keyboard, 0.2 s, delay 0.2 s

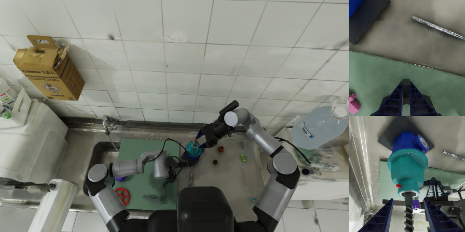R 118 984 373, -50 86 -10, 22 1 -98, 51. L -21 1122 236, 24 97 5, 20 0 -98, 12. Camera 1170, -1 88 48, 100 1 0

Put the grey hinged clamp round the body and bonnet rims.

L> x12
